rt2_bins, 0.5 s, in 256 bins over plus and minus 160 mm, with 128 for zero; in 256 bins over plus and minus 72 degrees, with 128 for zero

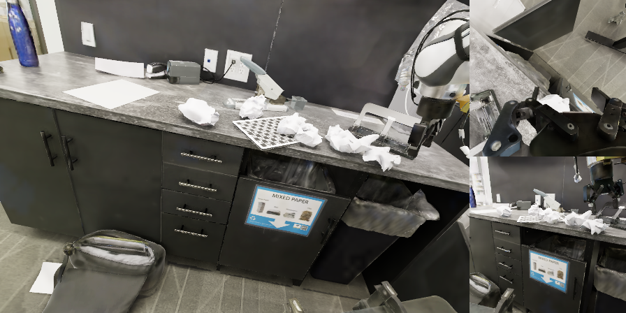R 504 -341 109, -9 -24 -97, -42 89 -18, 88. Camera 32 367 358, 82 -24 -52, -18 -97 18

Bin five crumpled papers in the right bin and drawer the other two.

0 204 162 148 143 124 178 1
